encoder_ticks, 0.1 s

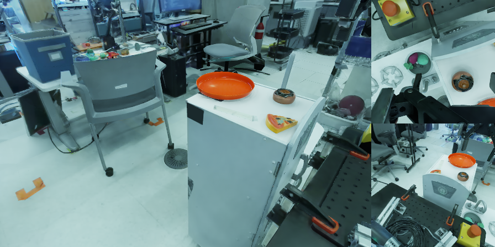R joints -8 -19 -8 -145 -4 125 3, 396 -121 179, -3 1 -100, 28 96 0, 88. Camera 297 465 285, 61 -55 -57, -67 -74 -1
1952,1833,1958,400,1997,3468,2085,88

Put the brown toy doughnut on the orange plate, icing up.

1967,1924,1971,445,2017,3521,2112,88
